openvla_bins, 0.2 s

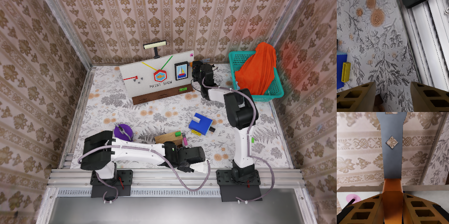R 148 -270 1053, -23 -73 65, 6 65 76, 18. L 116 222 856, 46 24 85, -25 96 -13, 38. Camera 949, -3 -49 -87

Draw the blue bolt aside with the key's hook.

131 127 128 128 128 128 11 128 128 128 128 128 128 106
